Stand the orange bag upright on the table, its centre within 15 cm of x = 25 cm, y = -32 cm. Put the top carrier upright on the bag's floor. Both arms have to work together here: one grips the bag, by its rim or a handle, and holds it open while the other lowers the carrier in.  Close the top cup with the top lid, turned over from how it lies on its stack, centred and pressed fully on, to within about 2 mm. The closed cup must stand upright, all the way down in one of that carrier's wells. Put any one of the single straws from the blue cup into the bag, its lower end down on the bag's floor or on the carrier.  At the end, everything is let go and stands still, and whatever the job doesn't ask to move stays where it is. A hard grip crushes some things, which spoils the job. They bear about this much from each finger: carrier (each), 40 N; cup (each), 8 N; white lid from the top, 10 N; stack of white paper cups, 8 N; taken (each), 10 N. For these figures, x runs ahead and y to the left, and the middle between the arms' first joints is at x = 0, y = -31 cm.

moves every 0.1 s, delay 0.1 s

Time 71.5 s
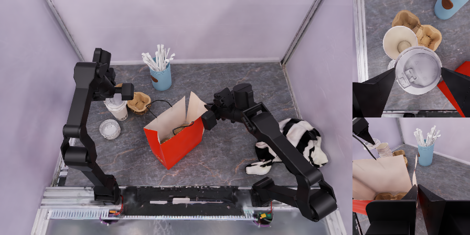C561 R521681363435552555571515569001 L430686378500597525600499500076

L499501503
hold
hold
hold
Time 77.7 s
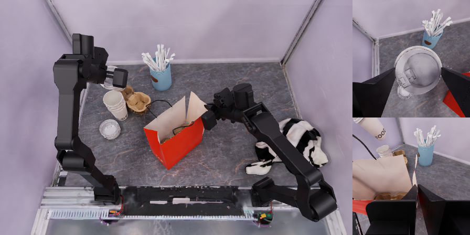C561 R521681363435552555571515569001 L433656382509579561597507477076

L528475479511517504500
L528475479511517503500
L529475479511517503500
L528475479511516503500
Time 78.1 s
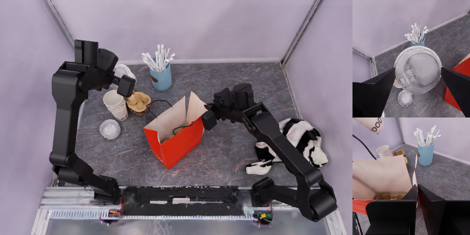C561 R521681363435552555571515569001 L445647374521570568589516457076

L528475479511516504500
L528475479511517504500
L522482484508514504500
L515489489506510504500
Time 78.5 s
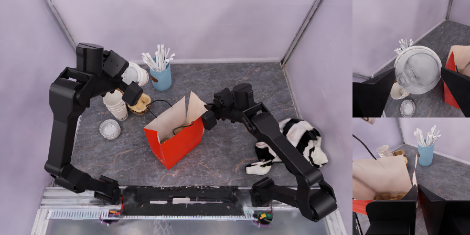C561 R521681363435552555571515569001 L457637367534561571575528441076

L511493492504508503500
L511493492504508503500
L511496493505510506500
L513499493505512509500
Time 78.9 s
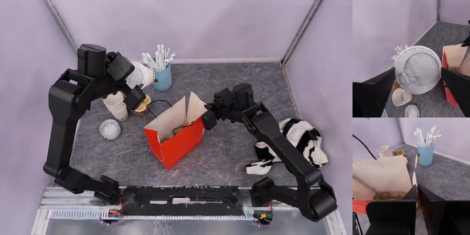C561 R521681363435552555571515569001 L462635363539559570566535433076

L509501495503509507500
L509500494504510507500
L511501494504512508500
L509501495504510507500
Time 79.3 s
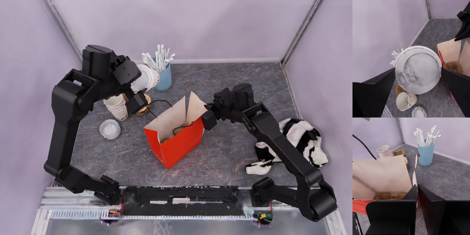C561 R521681363435552555571515569001 L466636361543560567551545427076

L509501494504510507500
L510502493505511508500
L509501494504510506500
L509502494504510506500
